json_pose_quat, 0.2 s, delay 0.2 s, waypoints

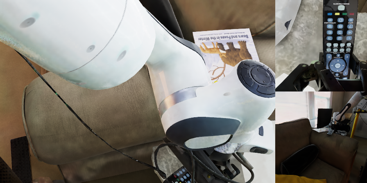R 620 -207 60, -6 3 -100, -33 94 5, 48. Camera 394 -432 748, 17 56 -81, 96 -29 0
{"arm": {"position": [0.620, -0.207, 0.060], "rotation": [0.027, 0.170, -0.985, -0.022], "gripper": 0.048}}

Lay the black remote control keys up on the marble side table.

{"arm": {"position": [0.627, -0.210, 0.027], "rotation": [0.024, 0.179, -0.984, -0.001], "gripper": 0.008}}
